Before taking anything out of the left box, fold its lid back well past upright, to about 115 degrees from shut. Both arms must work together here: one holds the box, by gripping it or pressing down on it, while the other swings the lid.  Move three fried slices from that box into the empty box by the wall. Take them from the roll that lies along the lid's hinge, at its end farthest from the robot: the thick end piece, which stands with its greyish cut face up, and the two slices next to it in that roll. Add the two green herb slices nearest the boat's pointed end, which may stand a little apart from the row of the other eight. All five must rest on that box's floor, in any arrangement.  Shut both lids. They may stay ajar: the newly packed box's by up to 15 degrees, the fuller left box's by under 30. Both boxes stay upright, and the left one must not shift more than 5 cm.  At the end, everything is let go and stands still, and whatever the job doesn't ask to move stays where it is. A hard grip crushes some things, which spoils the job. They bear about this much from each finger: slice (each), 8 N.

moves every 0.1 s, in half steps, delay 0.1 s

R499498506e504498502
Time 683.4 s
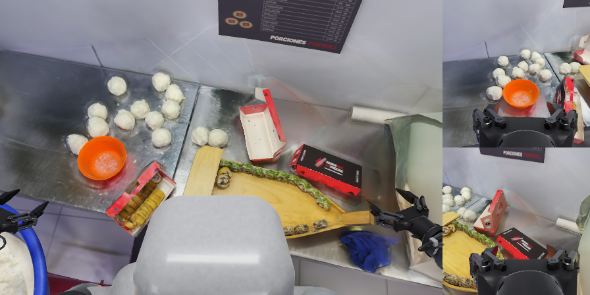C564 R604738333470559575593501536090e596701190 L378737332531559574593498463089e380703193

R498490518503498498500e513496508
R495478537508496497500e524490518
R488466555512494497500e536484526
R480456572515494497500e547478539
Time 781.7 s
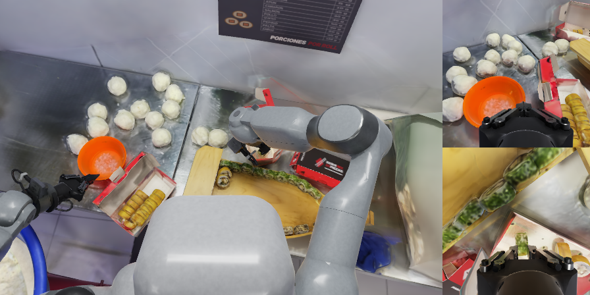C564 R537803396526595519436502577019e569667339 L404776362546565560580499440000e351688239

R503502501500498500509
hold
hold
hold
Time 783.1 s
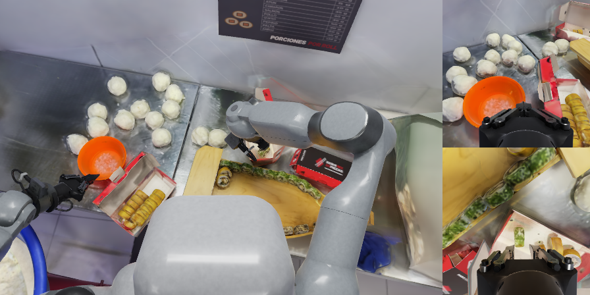C564 R535794396526595519435503576029e569661338 L404776362546565560580499440000e351688239

R487468502
R488478500
R490480499
R489476498
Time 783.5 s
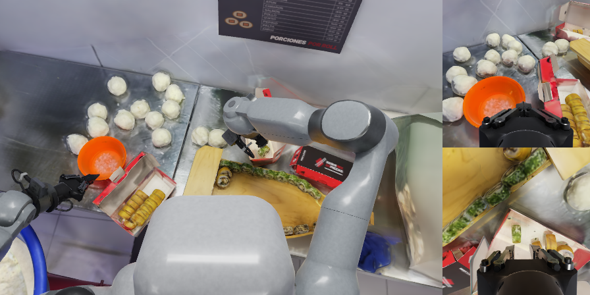C564 R533789396526594519435502576029e569658337 L404776362546565560580499440000e351688239

R486468500
R486468500
R487470499e504490495
R486470497
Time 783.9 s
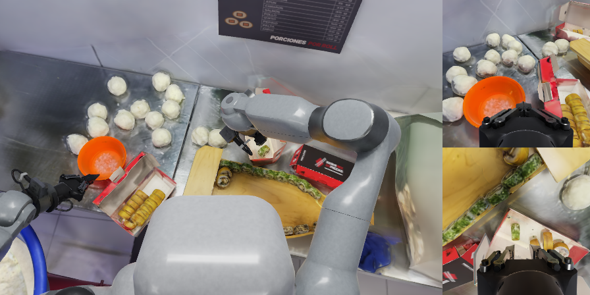C564 R531784396527595519436503576029e569655336 L404776362546565560580499440000e351688239

R487472499
R488472500
R487470499
R487468499
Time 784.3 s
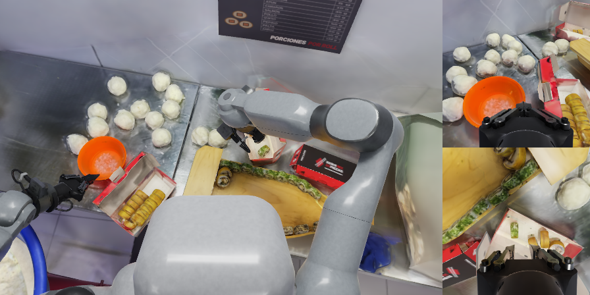C564 R530779396526595519436503576029e569653335 L404776362546565560580499440000e351688239

R487468499
R486470497
R484470498
R487472499
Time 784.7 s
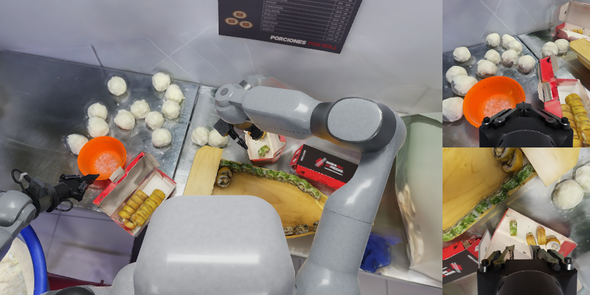C564 R528773395527595519436503576029e569650334 L404776362546565560580499440000e351688239

R487472499
R486472497
R486470497
R486470497
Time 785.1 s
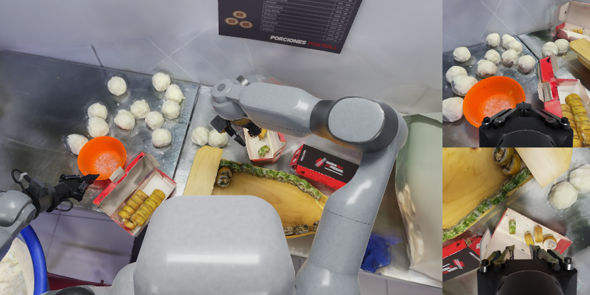C564 R526768395526595519436503577029e568647333 L404776362546565560580499440000e351688239

R486468497
R486468497
R487472499
R490484499
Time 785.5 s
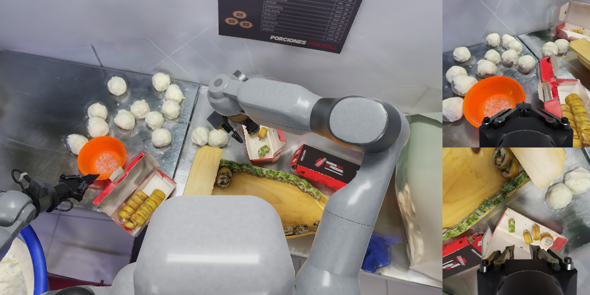C564 R524762395526595519436503576029e567644332 L404776362546565560580499440000e351688239

R494494499
hold
hold
R503498498498504501500e501498497
R518500491498510504500e509490492
